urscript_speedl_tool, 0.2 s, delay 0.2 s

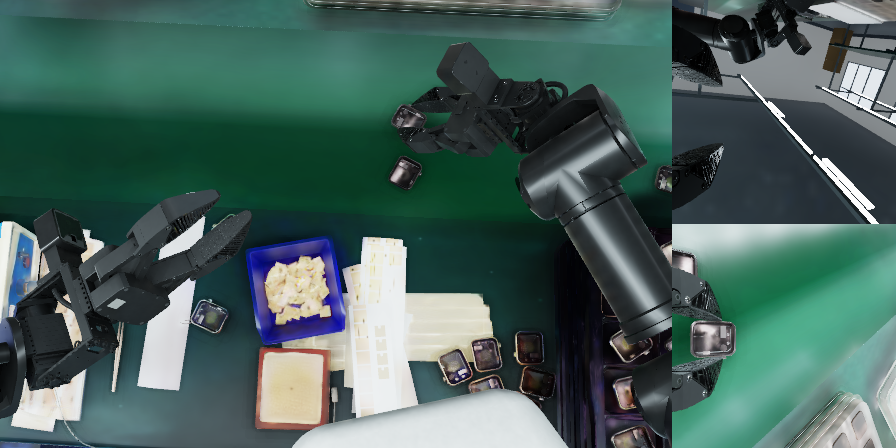R 108 1063 425, -57 76 31, 48 0 88, 37. L -106 755 208, 80 -31 52, -40 -91 8, 57. Camera 1089, 0 97 25, 100 0 0

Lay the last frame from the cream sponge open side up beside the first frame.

speedl(in_tool([0.000, 0.002, 0.004, 0.01, -0.04, 0.02]), a=5) # right
rq_move(123) # right
speedl(in_tool([0.000, 0.000, 0.000, 0.00, 0.00, 0.00]), a=5) # left
rq_move(96) # left
